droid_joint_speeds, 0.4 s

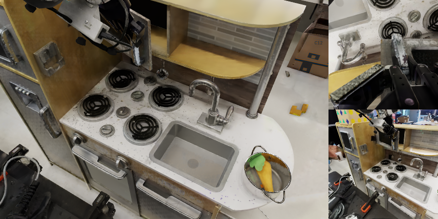R joints 56 35 -56 -114 42 151 -11, 688 17 413, 36 -9 -93, 22 98 -1, 19. Camera 220 -361 832, 56 34 -76, 52 -85 0

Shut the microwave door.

[-0.32, 0.08, 0.22, 0.28, 0.05, -0.07, -0.29, 0.99]
